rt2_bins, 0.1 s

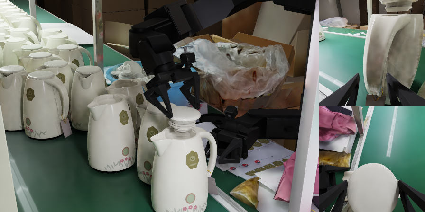R 520 160 266, -14 62 -77, 98 21 0, 82. L 430 164 121, 90 43 -8, 44 -90 0, 44. Camera 1036 1059 664, -42 -83 -35, -89 45 0

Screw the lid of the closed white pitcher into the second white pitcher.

0 128 128 128 127 127 129 147 128 128 128 128 128 128 147
